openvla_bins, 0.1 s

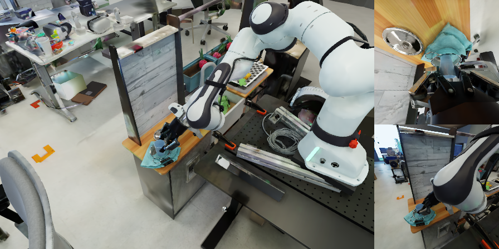R -120 100 1083, -63 69 35, 35 66 -67, 47. Camera 898, 0 -71 -70

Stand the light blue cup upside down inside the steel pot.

128 131 130 128 138 137 22
